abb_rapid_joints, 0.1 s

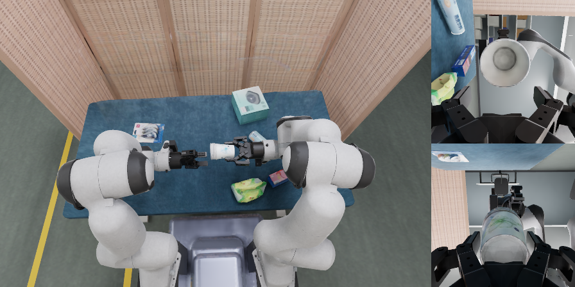R joints -19 15 9 -144 79 88 -23, 403 -63 212, -1 100 1, -100 -1 0, 64. L joints -2 11 8 -151 -85 87 26, 369 32 212, 1 -100 0, 1 0 100, 85. Camera -87 -11 1218, 47 0 -88, -3 -100 -2
T_ROB_R: MoveAbsJ [-19.4,15.1,9.1,-143.6,79.0,88.0,-23.5], vmax, fine, tool0;
T_ROB_R: g_MoveTo 64.1;
T_ROB_L: MoveAbsJ [-2.4,10.7,8.3,-150.7,-85.4,86.9,25.8], vmax, fine, tool0;
T_ROB_L: g_MoveTo 84.9;

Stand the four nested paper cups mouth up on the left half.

T_ROB_R: MoveAbsJ [-19.6,14.5,9.6,-144.3,79.3,88.4,-23.6], vmax, fine, tool0;
T_ROB_R: g_MoveTo 64.0;
T_ROB_L: MoveAbsJ [-2.3,10.6,8.4,-150.5,-85.3,86.6,26.2], vmax, fine, tool0;
